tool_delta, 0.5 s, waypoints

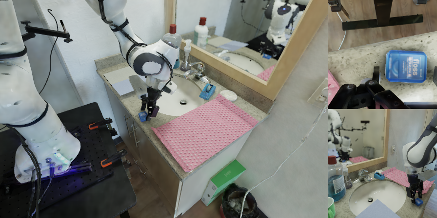R -87 578 551, -32 94 -14, -41 0 91, 71. Camera 597, 0 70 71, 100 0 0

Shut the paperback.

R510499473500500501499
